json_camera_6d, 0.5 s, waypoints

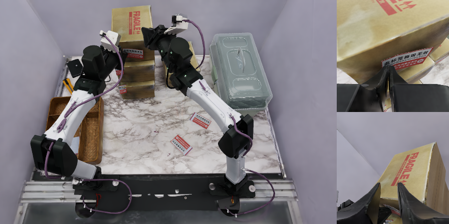R -73 -301 750, -41 -89 18, 72 -20 66, 26. L -183 -244 856, 39 -75 54, 92 35 -18, 0. Camera 982, 1 -46 -89
{"right": {"position": [-0.073, -0.301, 0.750], "rotation": [0.553, -0.405, -0.728, 0.724, -0.198, 0.660], "gripper": 0.026}, "left": {"position": [-0.183, -0.244, 0.856], "rotation": [0.049, -0.566, -0.823, 0.920, 0.346, -0.183], "gripper": 0.000}}

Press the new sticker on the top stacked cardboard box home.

{"right": {"position": [-0.093, -0.331, 0.789], "rotation": [0.147, -0.368, -0.918, 0.768, -0.542, 0.340], "gripper": 0.026}, "left": {"position": [-0.184, -0.243, 0.856], "rotation": [0.049, -0.567, -0.822, 0.926, 0.334, -0.175], "gripper": 0.000}}
